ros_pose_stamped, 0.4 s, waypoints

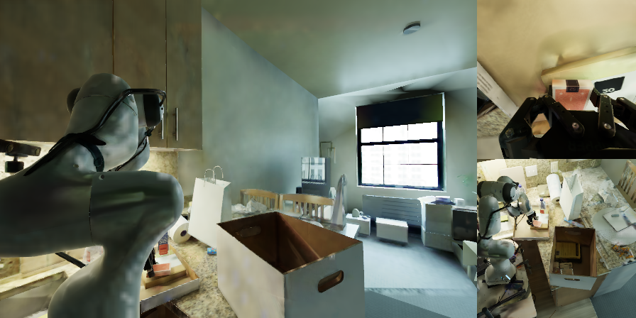R 321 417 43, 18 -16 -97, 60 80 -2, 67. Camera -107 -349 498, 81 59 1, 59 -81 -1
pose: {position: {x: 0.3210, y: 0.4172, z: 0.0427}, orientation: {x: 0.312, y: 0.942, z: -0.047, w: 0.112}}
gripper: {position: 0.0666}

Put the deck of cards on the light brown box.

pose: {position: {x: 0.3342, y: 0.4208, z: 0.0381}, orientation: {x: 0.320, y: 0.937, z: -0.045, w: 0.133}}
gripper: {position: 0.0271}
